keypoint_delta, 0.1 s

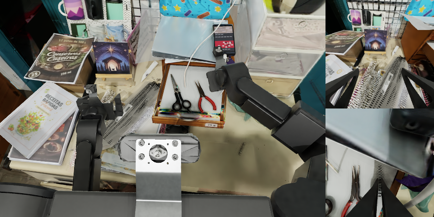R 164 659 508, -11 87 49, 98 0 22, 6. L -235 656 456, 3 36 93, 100 -3 -2, 99. Camera 841, -4 85 52, 100 4 0

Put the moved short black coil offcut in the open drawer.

R498501501505500501495501499
